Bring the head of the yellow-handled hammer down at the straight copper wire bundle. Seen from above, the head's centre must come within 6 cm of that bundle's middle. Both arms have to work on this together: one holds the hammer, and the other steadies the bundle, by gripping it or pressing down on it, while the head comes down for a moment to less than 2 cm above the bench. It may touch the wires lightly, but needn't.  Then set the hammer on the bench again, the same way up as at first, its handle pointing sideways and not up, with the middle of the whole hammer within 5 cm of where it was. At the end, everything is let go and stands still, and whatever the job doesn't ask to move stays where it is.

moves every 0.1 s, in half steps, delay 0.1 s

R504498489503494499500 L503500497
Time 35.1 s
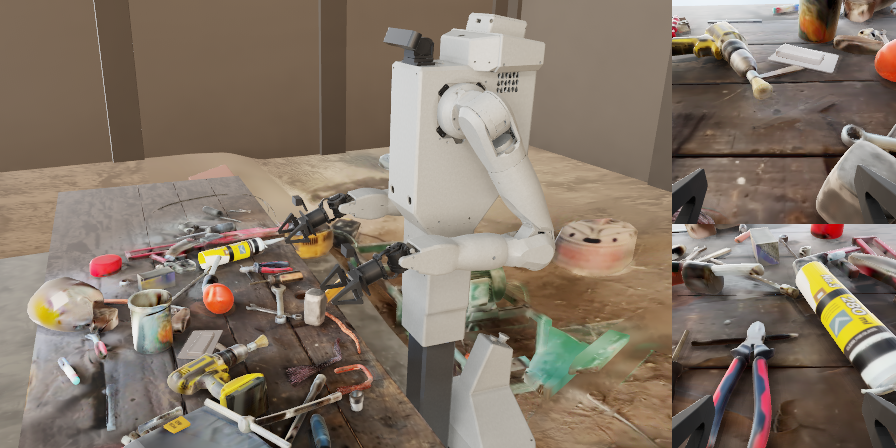C520 R456697751413539469467502595089e607680797 L493692633412536470468502595089e642682691

R509496475504490495500 L504500499
R519488454510478491500 L513502492503502499492
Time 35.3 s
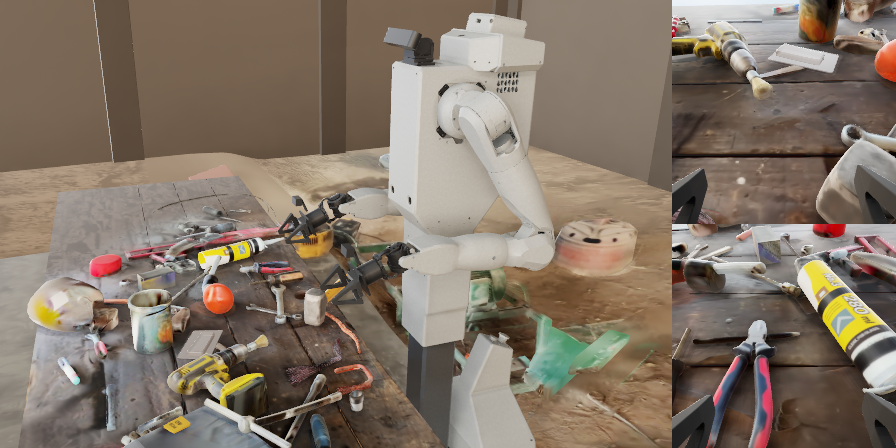C520 R457698750415542467465502594089e607680799 L493692633412536470468502595089e642682691

R523478436513468488500 L522504486503502499492
R528468414517458487500 L531506479501502496486
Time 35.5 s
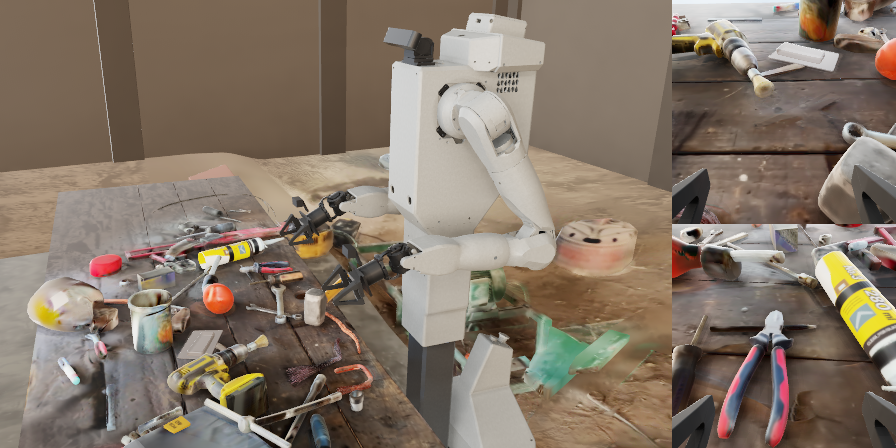C520 R460697743422548460455501589089e603681803 L495693631412537470468501595081e643681690

R528464408521452484500 L535508478501504496491
R532464397521448482500 L542514472501506496482
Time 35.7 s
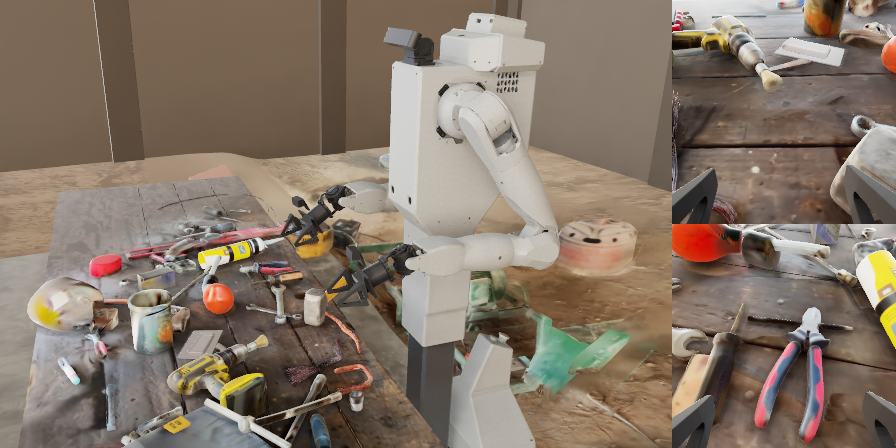C520 R464695733433556451441499580089e595682809 L499693629412538471470501595071e646680688

R529462400522448485500 L550518467502506494487
R529474411528450482500 L553524464505504493478
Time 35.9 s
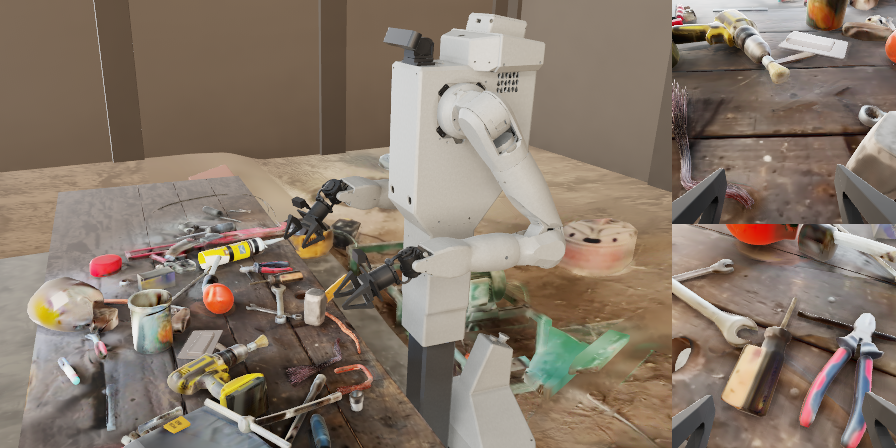C520 R467692724445563445428498570089e584683815 L503695625412540473471501596057e650678686

R520480433517464489500e188400704 L532518482503502497486
R532488420528454480500e120360688 L532520482501504496493
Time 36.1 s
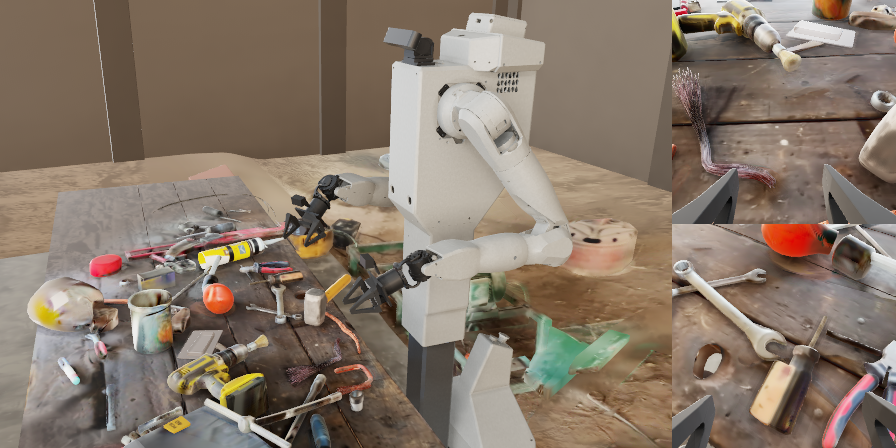C520 R467688718448562441424498565089e572683821 L508697621413542473471502596042e653677684

R552496395534446476500e091344644 L537528479504506495488
R561500375539444473500e069332592 L549534471504506495488
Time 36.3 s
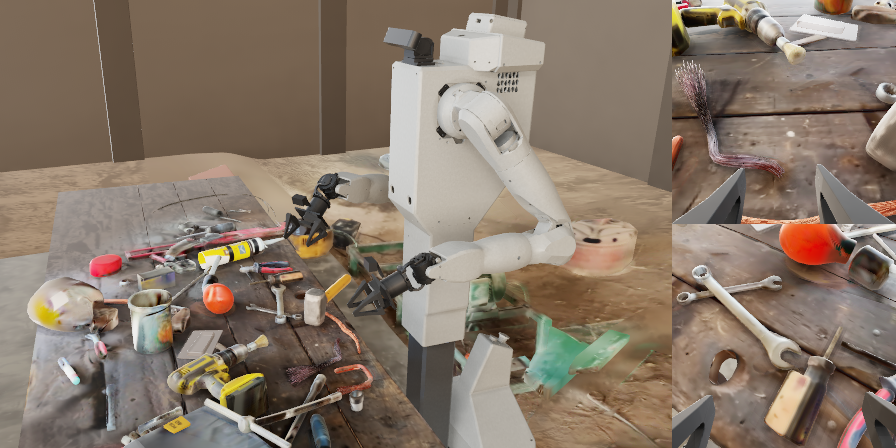C520 R471686711454562436419501559089e562681826 L510698621412543477475500597038e655675683

R563506363540452478500e086342538 L549536464502502494483
R577522347541460479500e117364490 L537534479502504494491
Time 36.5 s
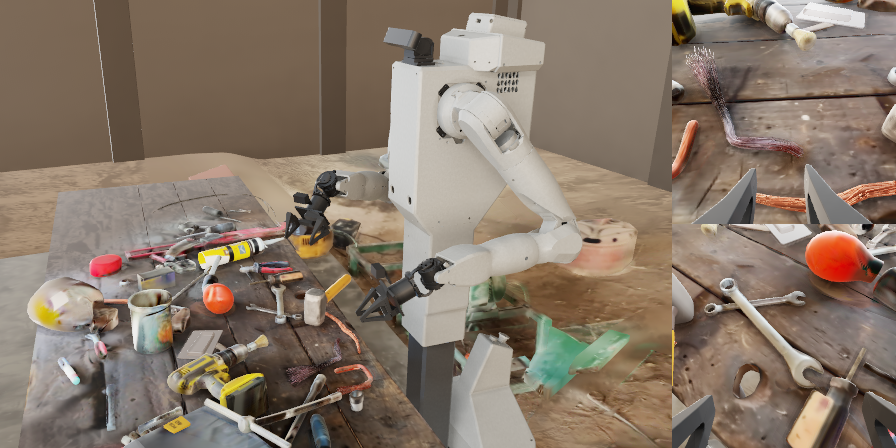C520 R472682704458561433416501554089e551679828 L516702615414545477474501597026e658674681

R586534333543466479500e149386444 L526526486501504496489
R594544319545472482500e179406401 L520520490503504499495
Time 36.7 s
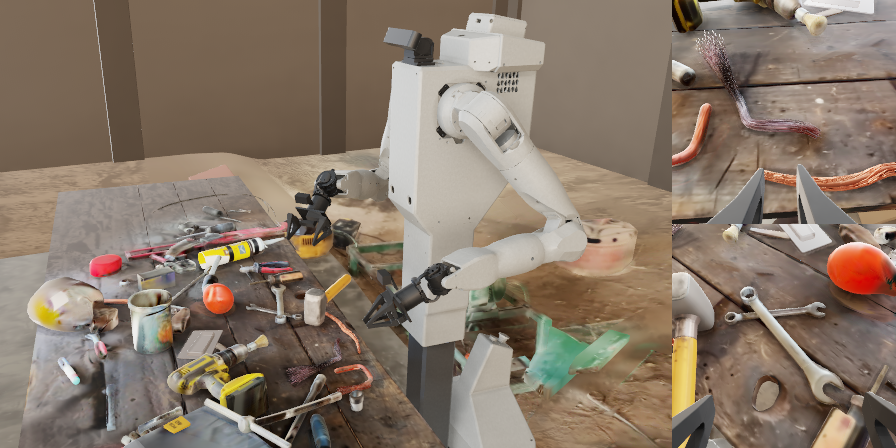C520 R475681697463562431413503550089e542678827 L519704614414546478476501597018e660672679

R598552306543476486500e210424366 L515514493503502499494
R603558292543478487500e239438333 L512510491
